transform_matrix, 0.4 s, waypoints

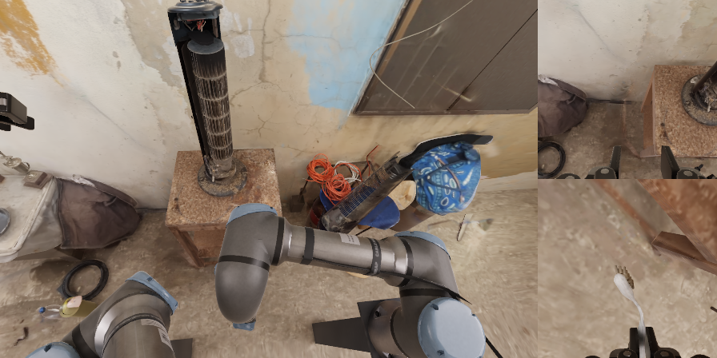R 277 6 75, 11 -35 -93, 64 -70 33, 9. L 378 408 985, 48 -3 -88, -1 -100 3, 35. Camera 40 34 1303, 53 -12 -84, -10 -99 7
right matrix: 0.765 0.635 0.105 0.277 0.627 -0.697 -0.349 0.006 -0.149 0.333 -0.931 0.075; gripper: 0.009
left matrix: 0.877 -0.014 0.480 0.378 0.000 -1.000 -0.029 0.408 0.480 0.025 -0.877 0.985; gripper: 0.035

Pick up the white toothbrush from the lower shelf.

right matrix: 0.791 0.548 -0.273 0.188 0.544 -0.834 -0.097 0.015 -0.281 -0.072 -0.957 0.215; gripper: 0.000
left matrix: 0.861 -0.149 0.486 0.385 -0.158 -0.987 -0.021 0.377 0.482 -0.059 -0.874 0.965; gripper: 0.034
